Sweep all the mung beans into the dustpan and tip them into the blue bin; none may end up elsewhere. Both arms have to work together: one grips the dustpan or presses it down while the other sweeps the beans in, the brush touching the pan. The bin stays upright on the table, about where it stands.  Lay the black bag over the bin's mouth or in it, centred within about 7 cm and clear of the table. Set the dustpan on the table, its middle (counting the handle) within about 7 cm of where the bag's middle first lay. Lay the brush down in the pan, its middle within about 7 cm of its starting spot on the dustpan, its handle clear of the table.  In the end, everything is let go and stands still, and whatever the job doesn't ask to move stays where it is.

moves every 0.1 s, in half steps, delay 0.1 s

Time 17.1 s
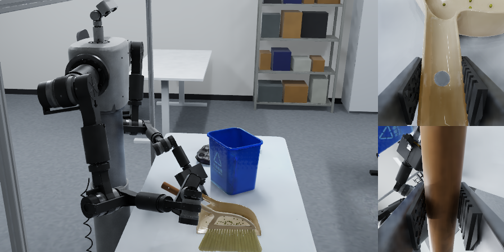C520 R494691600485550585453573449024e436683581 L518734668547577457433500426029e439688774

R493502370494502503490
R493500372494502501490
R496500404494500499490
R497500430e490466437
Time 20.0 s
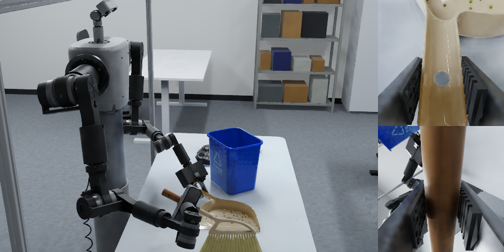C520 R494696601487535593454581463024e433684580 L519734675547576456432500426029e438690780

R502506564516500498490
R501498572518500498490
R503492592524500500490
R505488612528500501490
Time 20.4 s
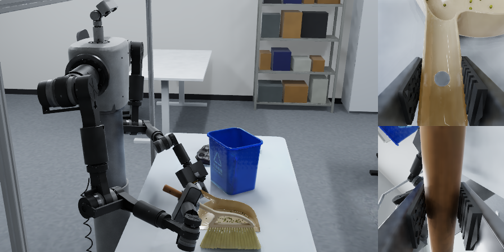C520 R495697615487523597455586474024e432687590 L519734675547576456432500426029e438690780

R504462616540498498490
R503436610550498495490
R504466594496500498490
R501502584442500500490
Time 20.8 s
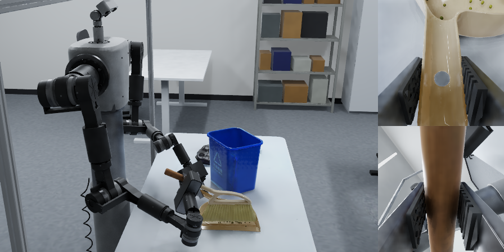C520 R496689638486501599456589493024e432689608 L519734675547576456433500426029e438690780

R499532570428498499490
R501552566430498501490e488502521
R501548552452500503490e490500523
R502530540476500500490
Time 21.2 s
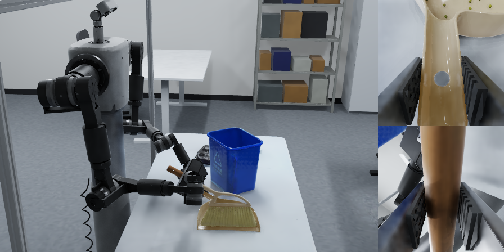C520 R497697652486546587454575453024e429689614 L519734675548576456433500426029e438690780

R501516532490500501490
R503504532
R503476512504502502490
R503452494508502501490
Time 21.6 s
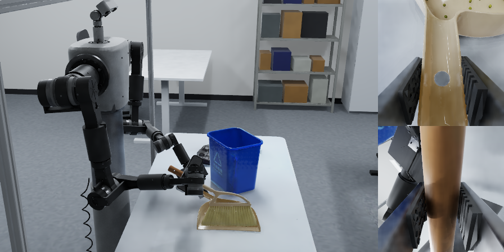C520 R497699658486552584454572448024e429689617 L519734675547576456433500426029e438690780

R503454449508502499490
R499458414508502499490
R498480382
R498498361
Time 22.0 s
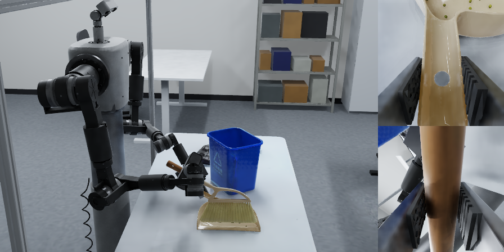C520 R496691650486547587453574452024e432688614 L519734675547576456433500426029e438690780

R495502356502502502490
R495498348506502501490
R495496350508502499490
R493494352508502499490
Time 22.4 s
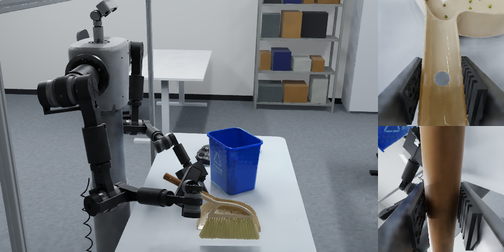C520 R495690617486543589453577456024e435687593 L519734675547576456433500426029e438690780

R494496386504500500490
R496496420502500500490
R498496462
R501500488
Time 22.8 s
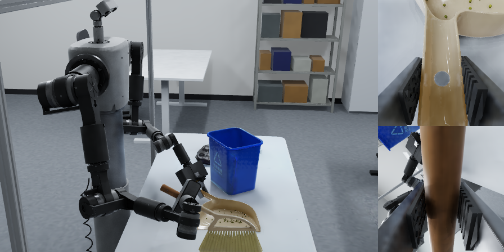C520 R494689596486540591454578458024e436683578 L519734675547576456433500426029e438690780

hold
hold
hold
L500498498500500500490
L500496498
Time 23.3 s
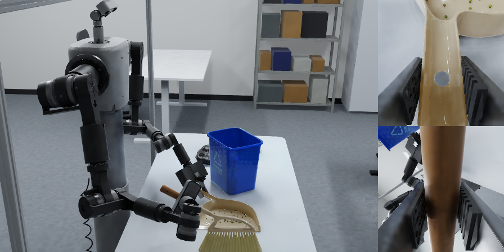C520 R494689595486540591453578458024e436682577 L519734675547576456433500426029e438690780

L499484494492500501490
L499472490484498502490
L499460490482496502490
L499452488480498502490
